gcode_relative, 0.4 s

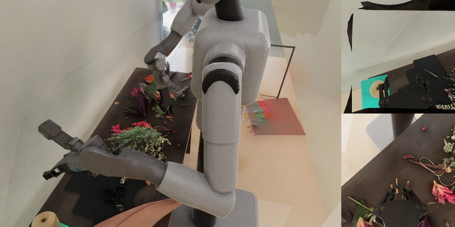R 236 -238 50, -30 22 -93, 60 80 0, 17. L 461 322 231, 77 -22 -60, -27 -96 1, 72. Camera -2 744 848, 18 -76 -62, -97 -23 0

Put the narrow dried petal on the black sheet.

T1 G91 G1 X-2.0 Y-0.5 Z-10.1 A-0.3 B0.3 C1.0 S16.8
